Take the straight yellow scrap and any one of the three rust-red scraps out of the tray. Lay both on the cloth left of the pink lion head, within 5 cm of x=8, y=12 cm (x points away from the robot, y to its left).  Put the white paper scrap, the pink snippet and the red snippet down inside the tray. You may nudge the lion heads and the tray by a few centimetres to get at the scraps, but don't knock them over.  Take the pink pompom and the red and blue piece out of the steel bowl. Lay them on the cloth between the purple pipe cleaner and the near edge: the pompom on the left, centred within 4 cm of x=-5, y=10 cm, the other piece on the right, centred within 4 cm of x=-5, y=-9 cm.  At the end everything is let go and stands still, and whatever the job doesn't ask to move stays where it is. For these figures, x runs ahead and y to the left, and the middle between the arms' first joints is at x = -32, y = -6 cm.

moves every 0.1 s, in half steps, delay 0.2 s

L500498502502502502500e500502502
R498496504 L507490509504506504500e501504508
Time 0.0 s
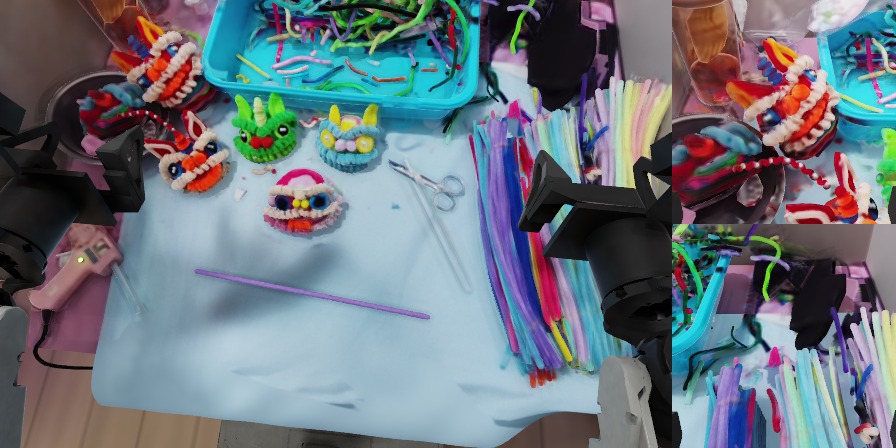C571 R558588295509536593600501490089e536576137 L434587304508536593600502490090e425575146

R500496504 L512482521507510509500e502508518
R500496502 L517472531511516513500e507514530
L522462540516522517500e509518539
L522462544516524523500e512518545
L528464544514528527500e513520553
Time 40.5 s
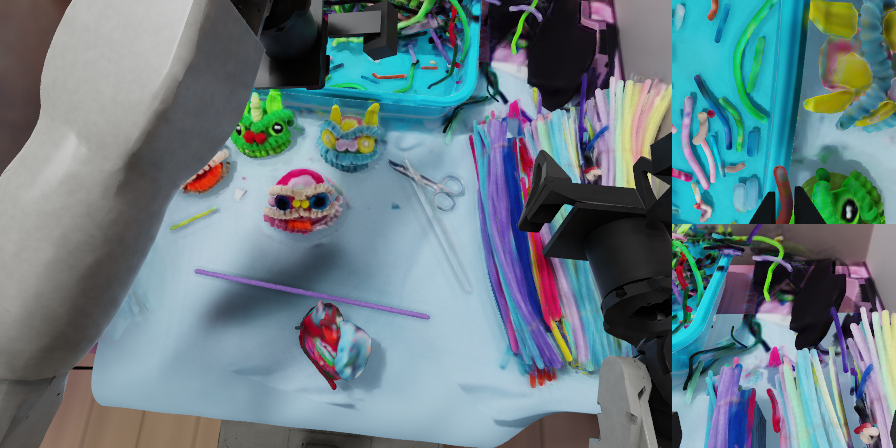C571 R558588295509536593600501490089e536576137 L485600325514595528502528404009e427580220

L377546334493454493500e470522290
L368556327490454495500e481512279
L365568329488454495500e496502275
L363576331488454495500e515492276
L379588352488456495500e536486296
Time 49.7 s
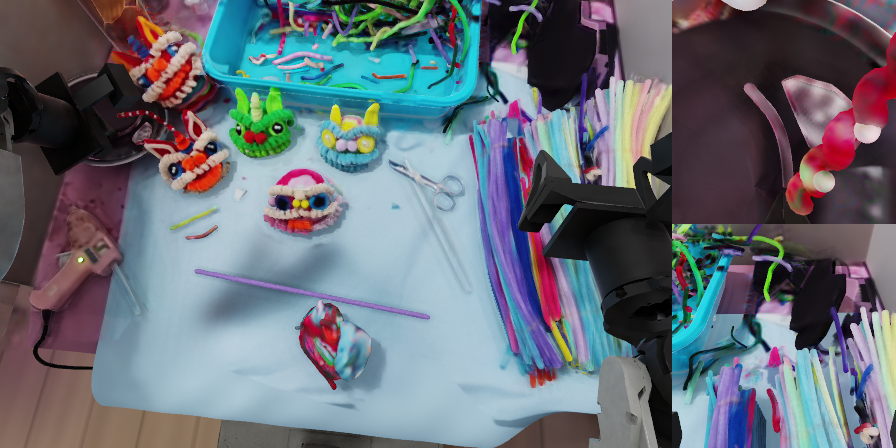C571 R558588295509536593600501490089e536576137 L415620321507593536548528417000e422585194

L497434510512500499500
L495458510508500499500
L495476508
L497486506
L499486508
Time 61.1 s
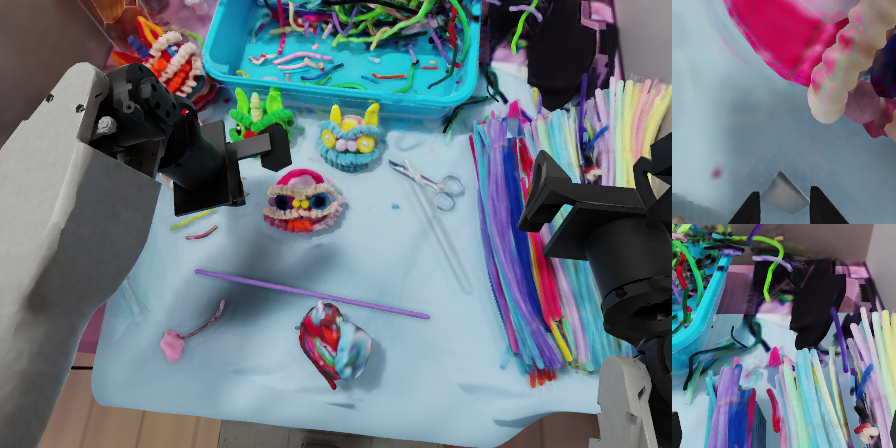C571 R558588295509536593600501490089e536576137 L464618302517598507515504401022e418584200

L579430604522510500500e533486598
L577442604518512502500
L579444604516516505500
L585446605511522509500
L585446605505526512500
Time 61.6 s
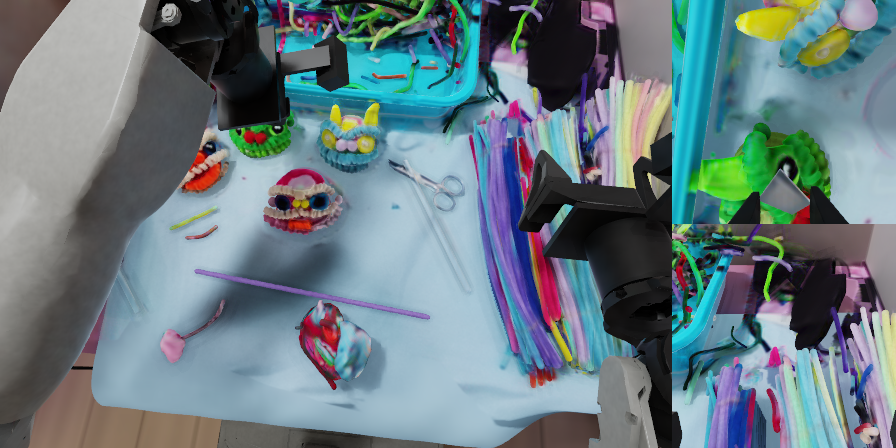C571 R558588295509536593600501490089e536576137 L481605325514597521504520402022e425580221

L582474607503530514500e555446622
L584502611503532516500e560440615
L566544589505524510500e553458576
L546574564505514506500e548474540
L524582526500506502500
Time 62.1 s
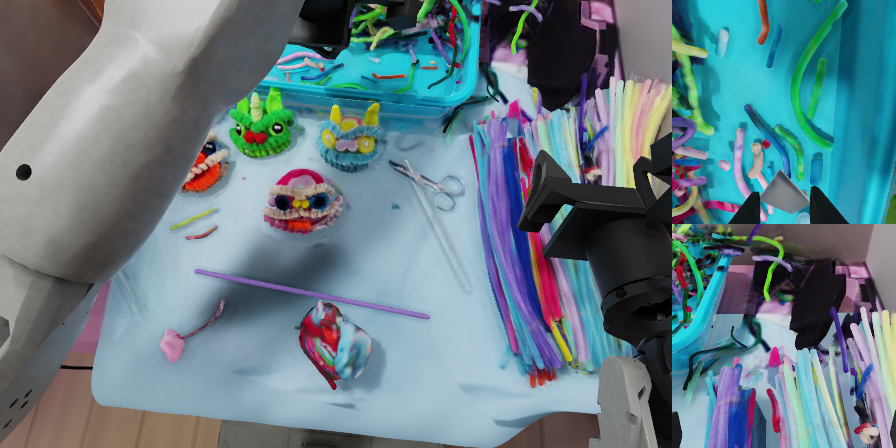C571 R558588295509536593600501490089e536576137 L496605347507597523482524405020e435572241

L514574503498504500495
L510550503500504498495
L500500500500500500495
L500500500
L507494507
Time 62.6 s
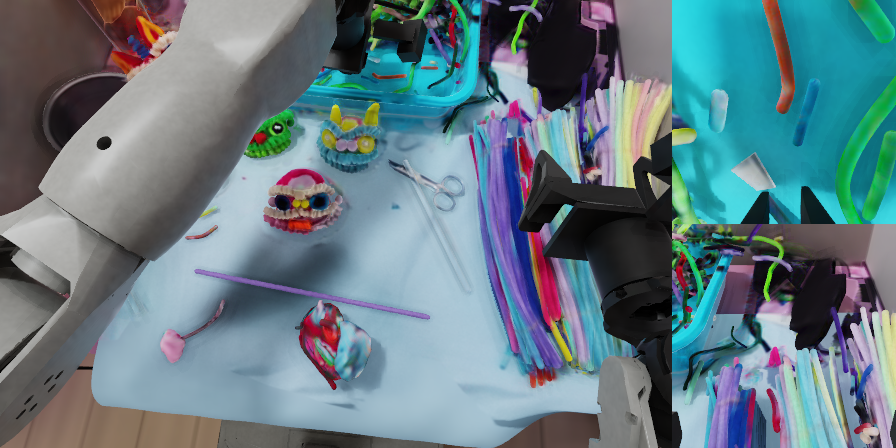C571 R558588295509536593600501490089e536576137 L498622349506598521478522405013e441570244

L506498505
L508494503
L508492503
L508492503
L508486503500516500518
L508484501498528502518
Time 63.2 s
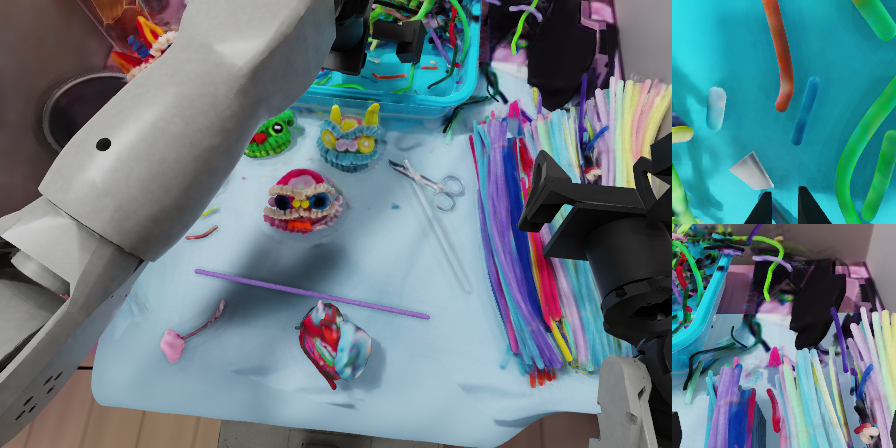C571 R558588295509536593600501490089e536576137 L498622350506597522479523405012e440570245

L506480503497538506510
L501478508497544506500
L501480512497546506500
L499488510495546508500
L501494506493546509500
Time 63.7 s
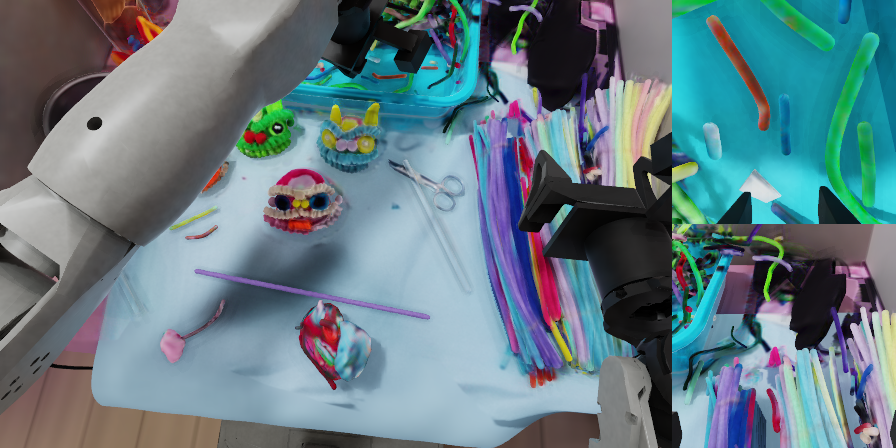C571 R558588295509536593600501490089e536576137 L501618349509598516447518417029e438568249

L503492506493546507500
L503492508493546507500
L503492508493546509500
L503494508493542507500
L505494508493540507500
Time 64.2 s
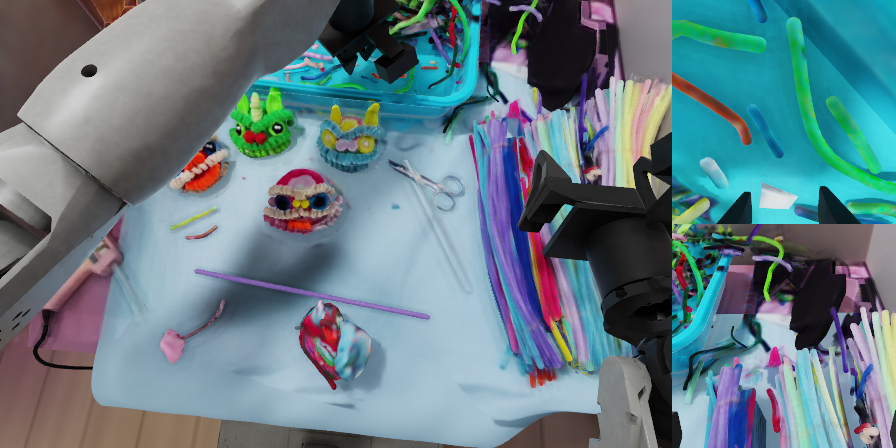C571 R558588295509536593600501490089e536576137 L502619349506600505416508447029e437562256

L505494506494532505500
L506494505496528504500
L508494503498522502500
L510496501498516502500e494480521
L508496501498508500500e491484517
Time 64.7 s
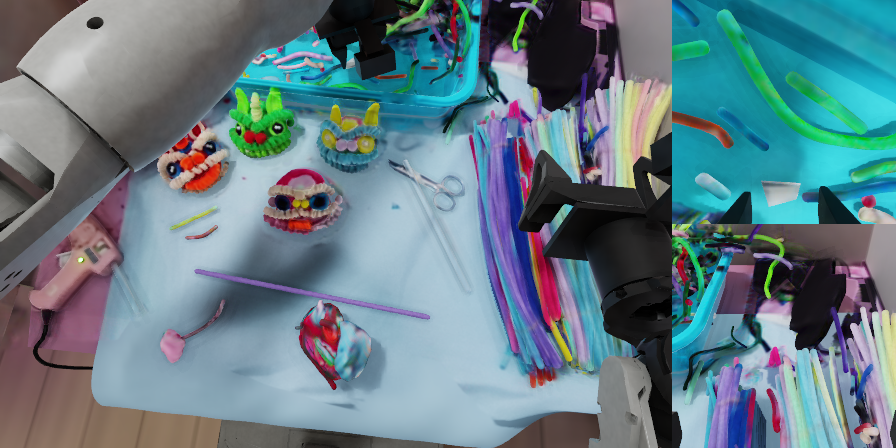C571 R558588295509536593600501490089e536576137 L501619350502600500404501472029e438558261

L501490508
L497490510
L498496504
hold
hold
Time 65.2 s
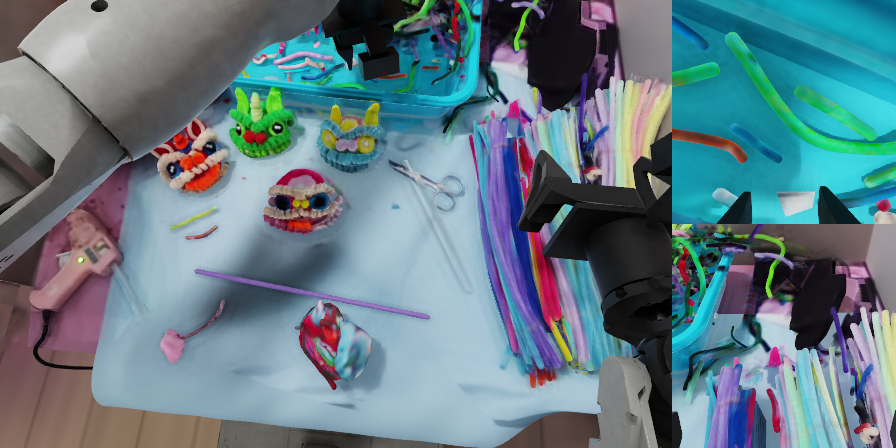C571 R558588295509536593600501490089e536576137 L503618349502600498403501475029e438556263

L496510504500500500507
L493520509500500500507
L491526509
L495526508
L495520508e499486514
L497516508e497484516
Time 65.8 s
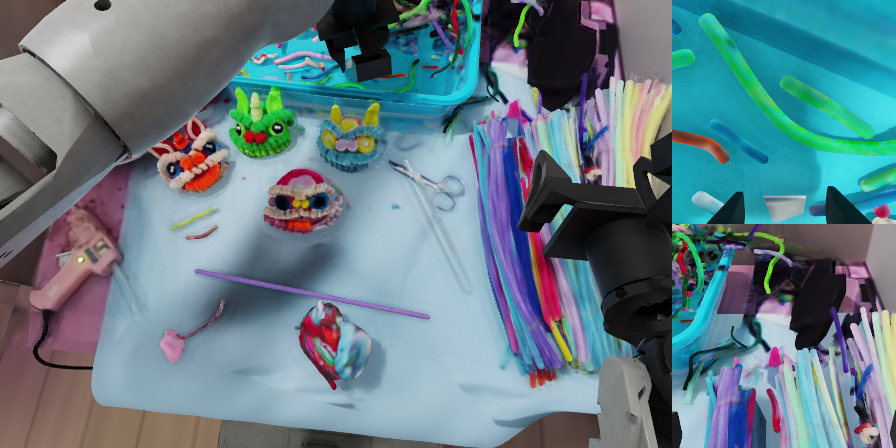C571 R558588295509536593600501490089e536576137 L500623351502600498403501475035e438555264

L501502510
L501500506
L500502500
hold
hold
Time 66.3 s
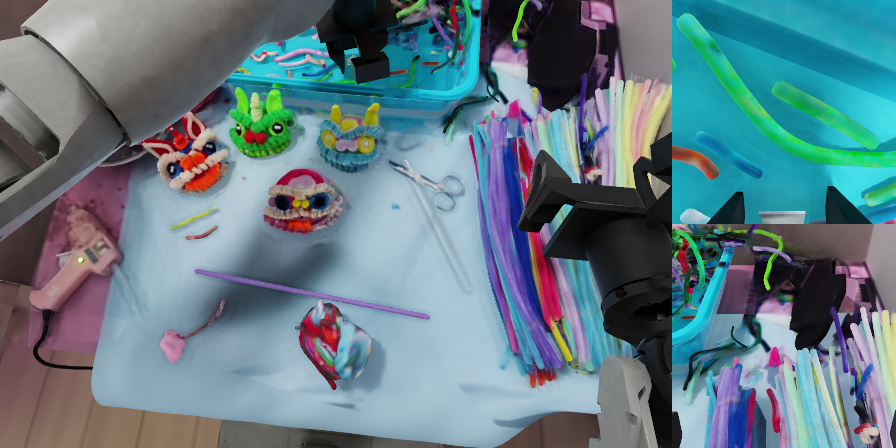C571 R558588295509536593600501490089e536576137 L501624353501600498403501476035e438553266

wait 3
L500504498
L500506498
L500510498
L500510500
L500500500
L500500500
hold
hold
L498498504502510502500
L497496508506522503500
L499500506504516504500
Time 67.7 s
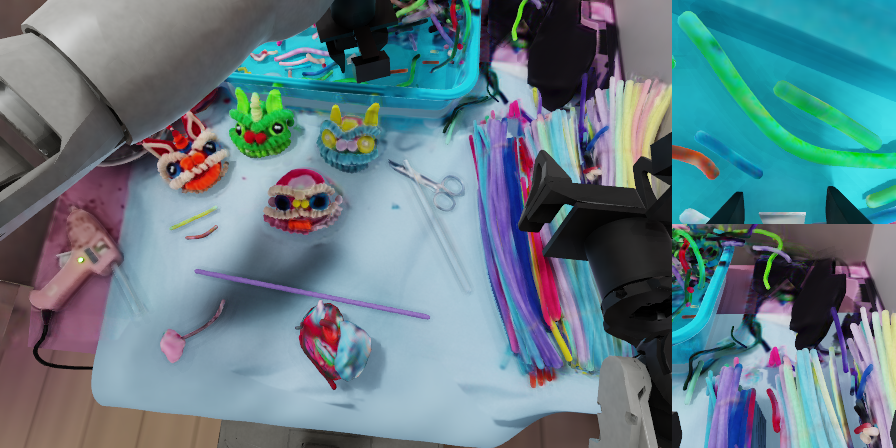C571 R558588295509536593600501490089e536576137 L501624353501600498403501477036e438553267

L498506504
L498504502e493492509
L498502502e491492507
L496502502
L494502501
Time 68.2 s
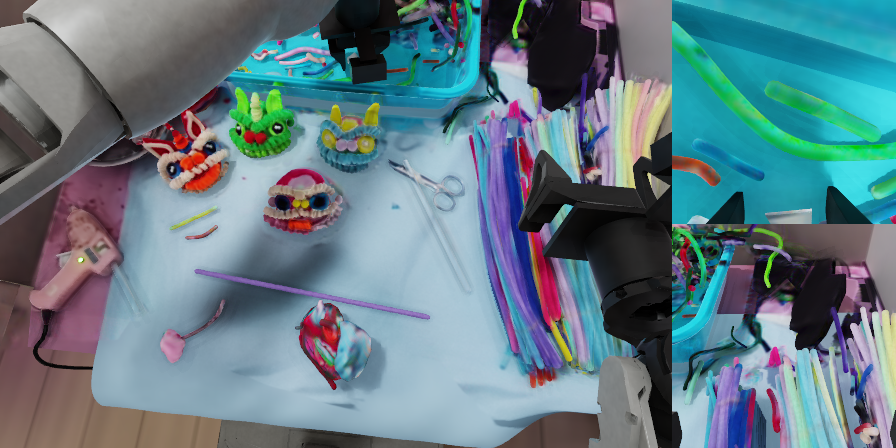C571 R558588295509536593600501490089e536576137 L502624354499600501401500485036e438552268

L496502500
L496502500
L496502500
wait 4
L498494500
L498486500
L498488502
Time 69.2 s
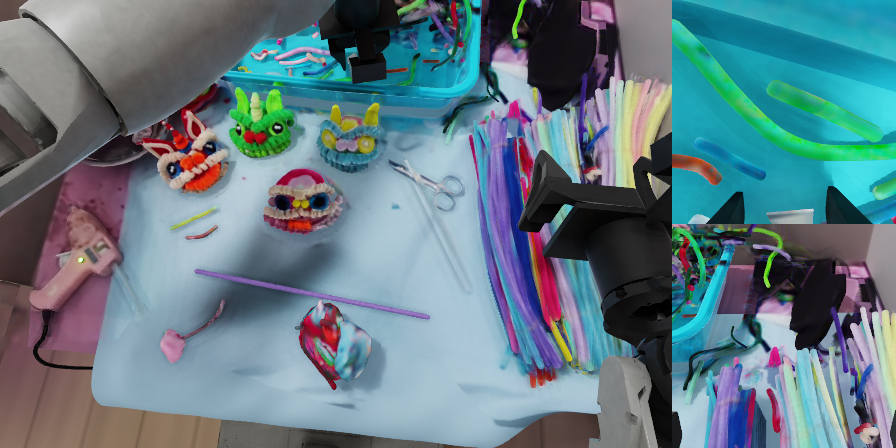C571 R558588295509536593600501490089e536576137 L502624354500600500401501485036e437551268

L501492506
L506500505e495488510
L508506503e497486512
L508504505
L504500502
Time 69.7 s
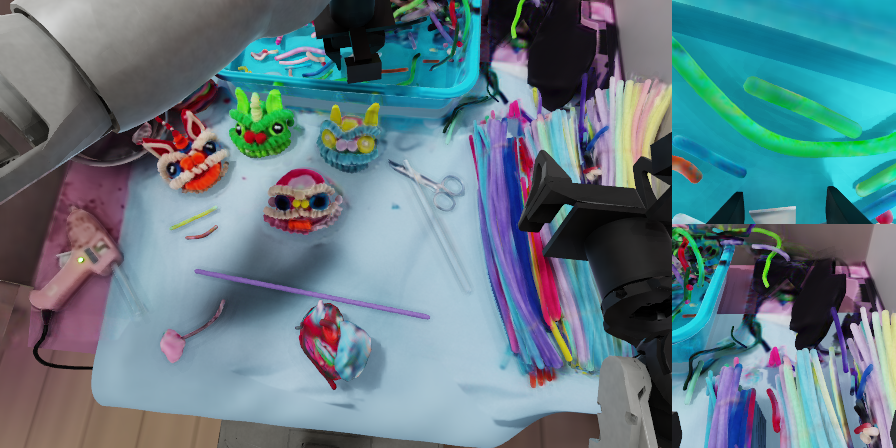C571 R558588295509536593600501490089e536576137 L501624355500600501401500485036e436551269

L504500500
L504500498
L504502498
L504500500
L504500498
L504502498
L506500499500502500492
L508500499500502502492
L504502500500500502495
hold
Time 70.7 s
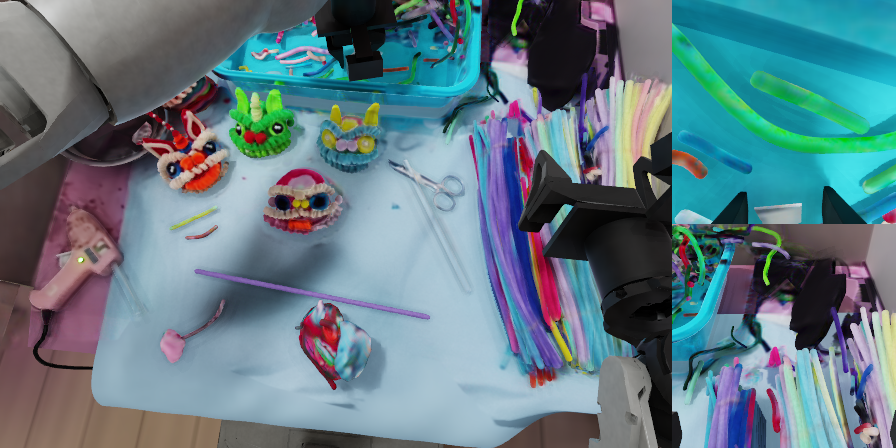C571 R558588295509536593600501490089e536576137 L501624355500600501401500485027e436549270

hold
hold
L504502500500500500495
L506502499500500500495
L502502500500500502495
L500502498500500502495
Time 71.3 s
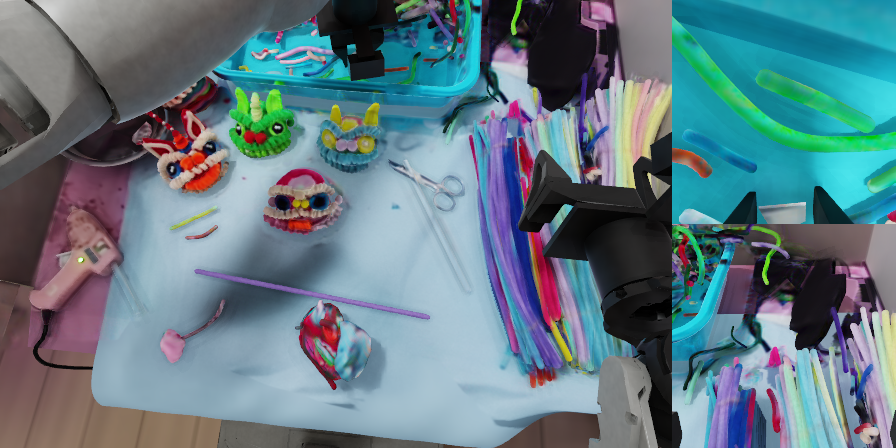C571 R558588295509536593600501490089e536576137 L501624355500600501401500484022e437549270

L500502498500500502495
L502502498500500500495
L502500498500500500495
L500502498498500500495
L502502498500500500508
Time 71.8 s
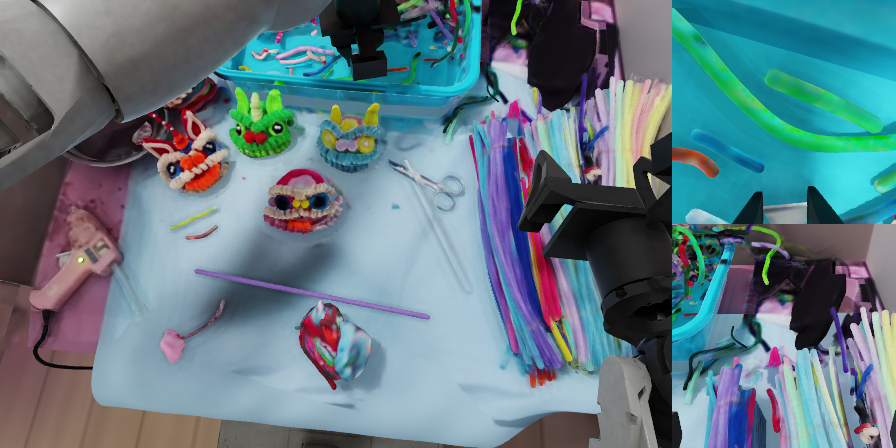C571 R558588295509536593600501490089e536576137 L502624355499600501401500484019e437549270

hold
hold
hold
L502488496
L501476494
L503464492
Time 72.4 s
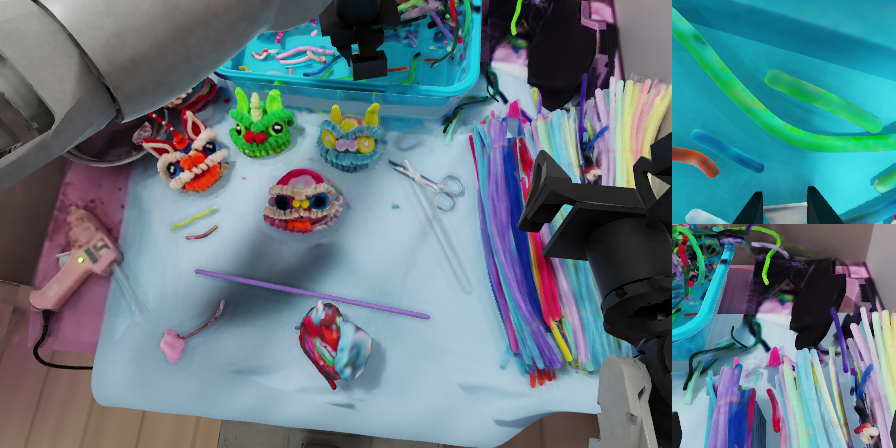C571 R558588295509536593600501490089e536576137 L502624355499600501401499484019e436549270

L500456496
L496466498
L494478497e473492508
L496496498e481490510
L497510506
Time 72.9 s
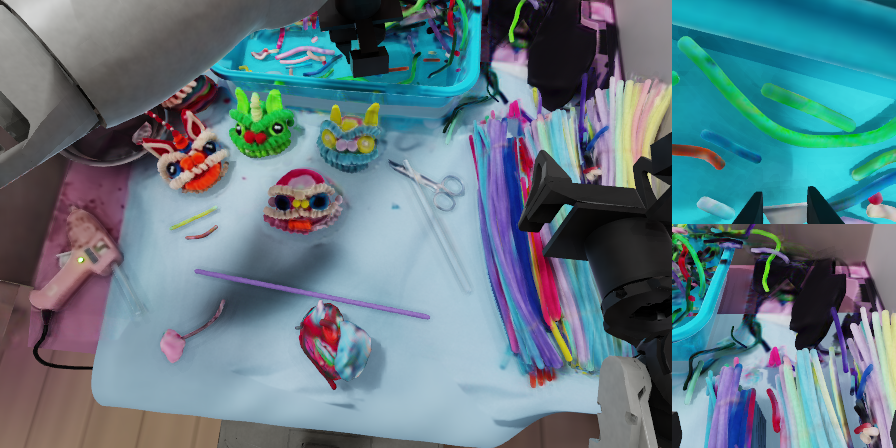C571 R558588295509536593600501490089e536576137 L502619351499600500401499484019e433550269

L499510512
L503512506
L506508503
L510502503
L510496503
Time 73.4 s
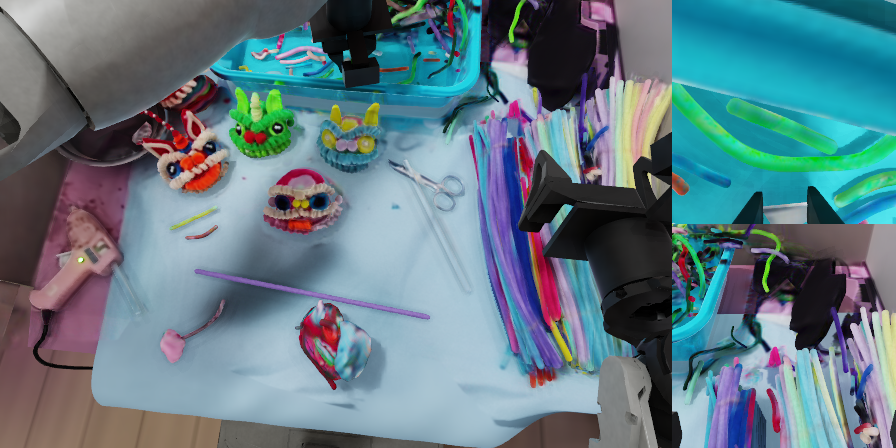C571 R558588295509536593600501490089e536576137 L499624352498600501401498483019e431550270

L508494503
L508494503e499490508
L508494503
L506494503
L498496502
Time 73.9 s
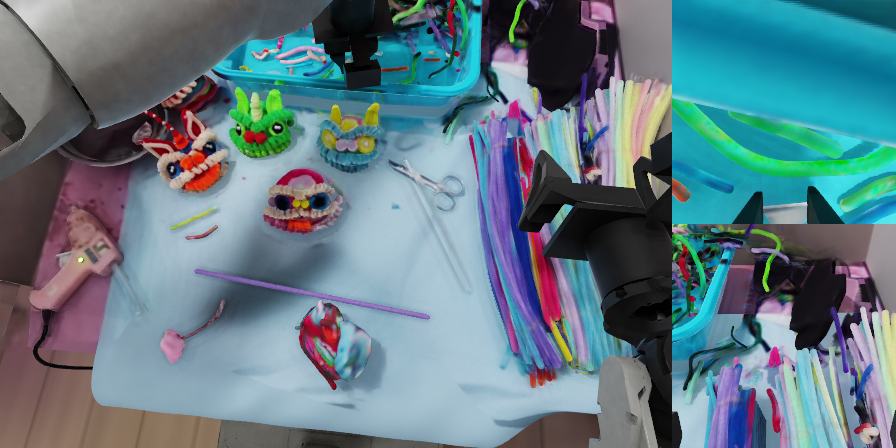C571 R558588295509536593600501490089e536576137 L501624352499600501401499485019e432549270

hold
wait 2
L500498500500500500514
L500498500500500500511
L500500500500500500505
hold
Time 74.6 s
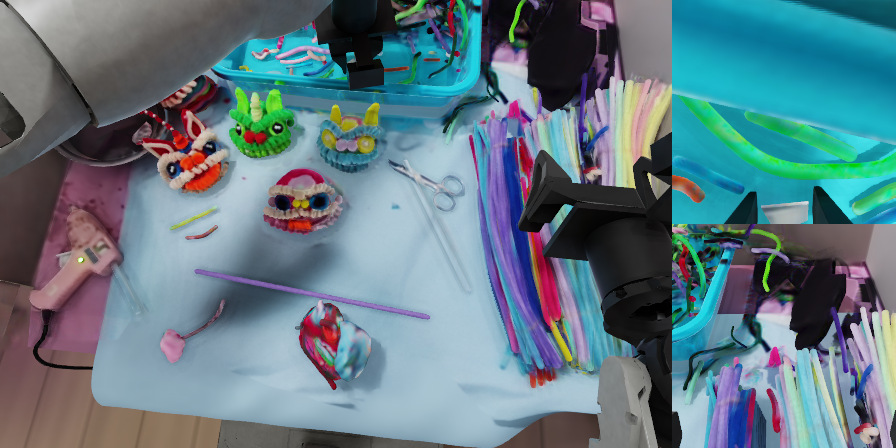C571 R558588295509536593600501490089e536576137 L501624352499600501401499484030e432549270

hold
hold
L500478500
L500456498
L502440500
L496432504
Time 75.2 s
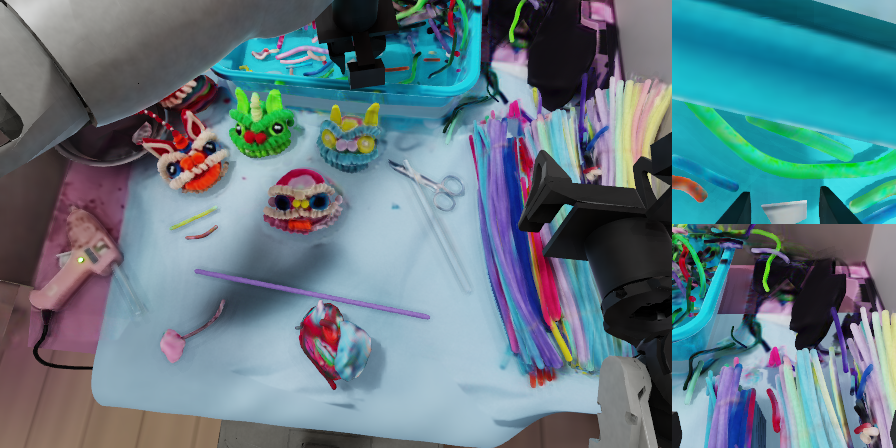C571 R558588295509536593600501490089e536576137 L501621350498600500401498485030e431549271

L500432498
L507436489
L524434472504502500500e475484510
L535432461506502499500e473484510
L535436465508502497500
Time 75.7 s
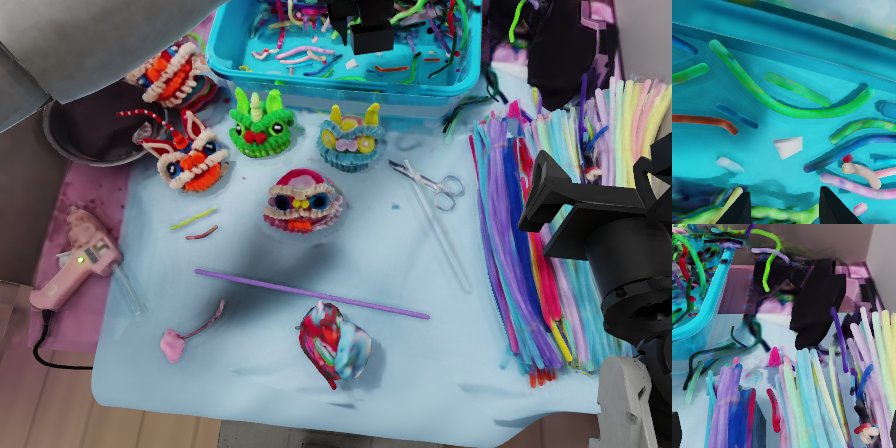C571 R558588295509536593600501490089e536576137 L503604348499600501401499484030e426547272

L531448469506500497500
L522468474
L516478479502500500500e485476515
L509490489e485476515
L498488504
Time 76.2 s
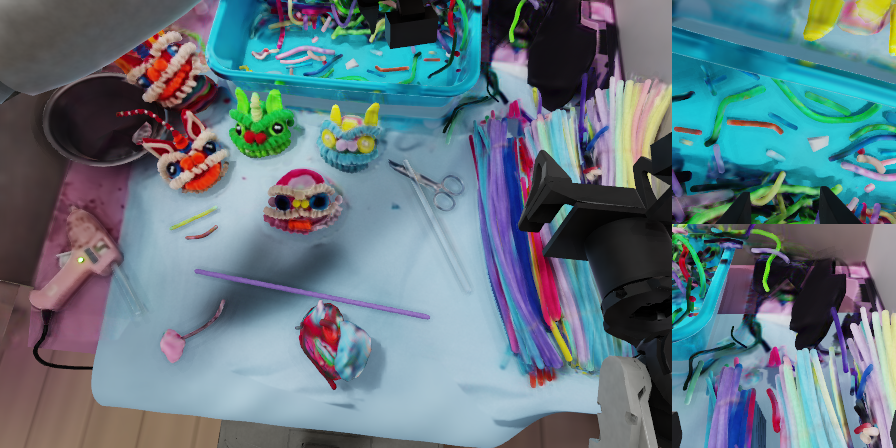C571 R558588295509536593600501490089e536576137 L511594339499600504401499484030e423544274

L495488512
L496498504
hold
hold
hold
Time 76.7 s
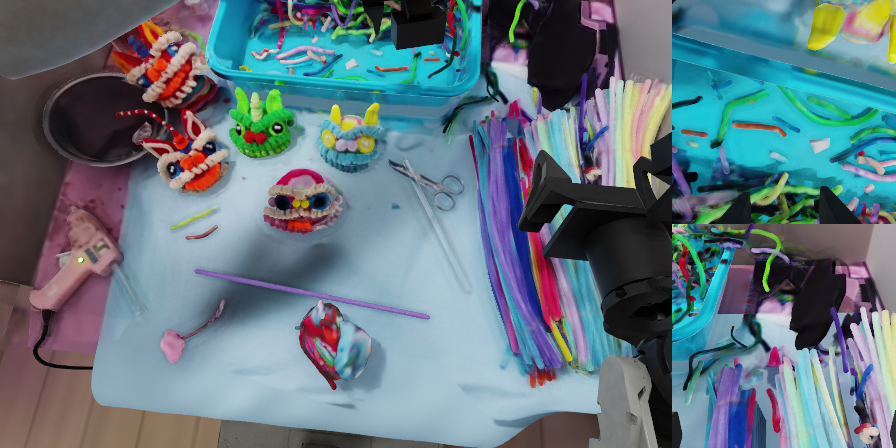C571 R558588295509536593600501490089e536576137 L511592340499600505401500485030e422542276

hold
hold
hold
hold
hold
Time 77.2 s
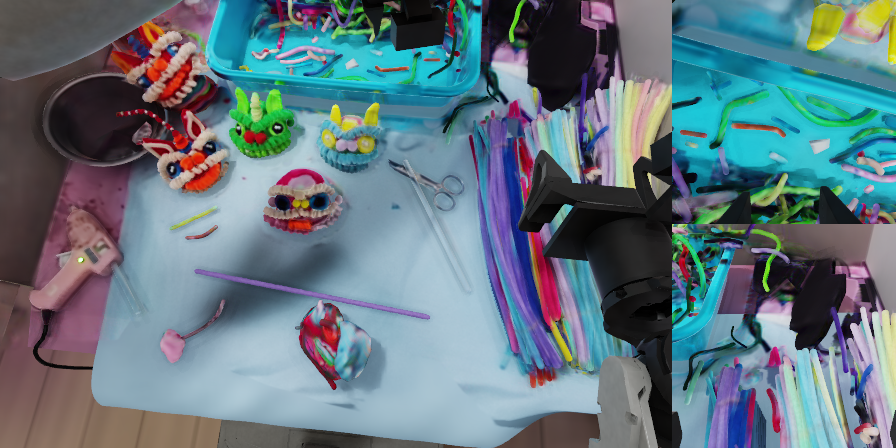C571 R558588295509536593600501490089e536576137 L511592339499600505401500485030e422542276

hold
hold
hold
hold
hold
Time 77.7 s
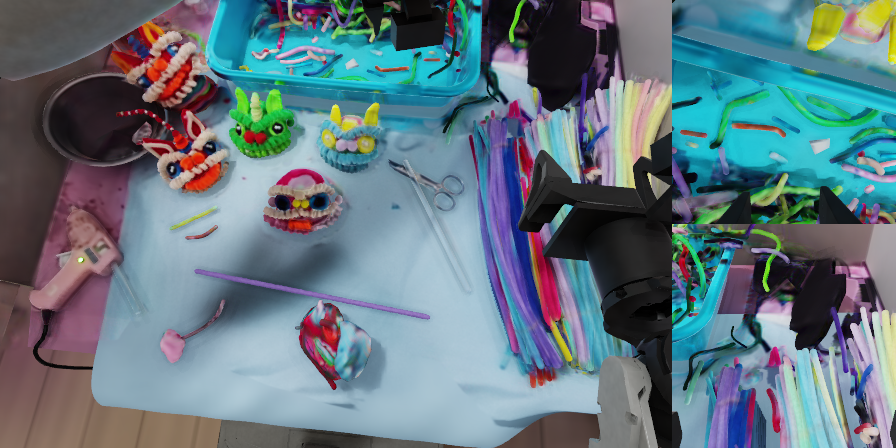C571 R558588295509536593600501490089e536576137 L511592339499600505401500485030e422542276

done
